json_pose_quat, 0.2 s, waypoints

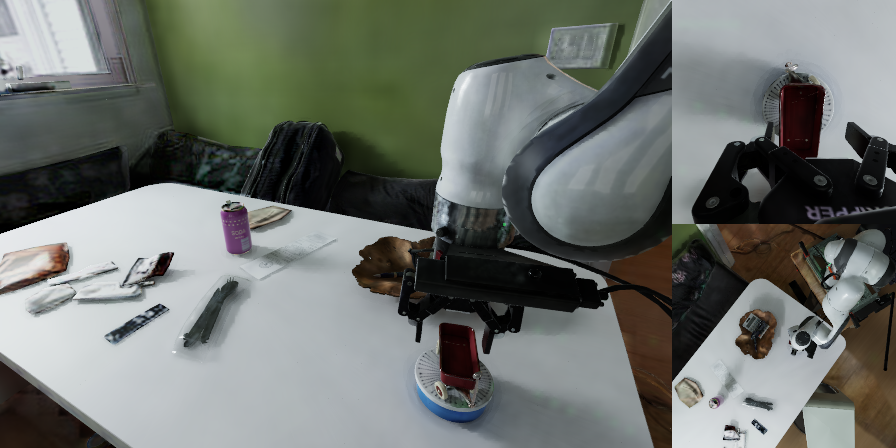R 432 234 83, 2 1 -100, 81 59 2, 83. Camera 253 569 431, 71 -57 -43, -64 -77 -3
{"arm": {"position": [0.432, 0.234, 0.083], "rotation": [0.009, 0.454, 0.891, 0.008], "gripper": 0.083}}

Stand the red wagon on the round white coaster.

{"arm": {"position": [0.421, 0.231, 0.135], "rotation": [-0.001, 0.458, 0.889, 0.001], "gripper": 0.082}}
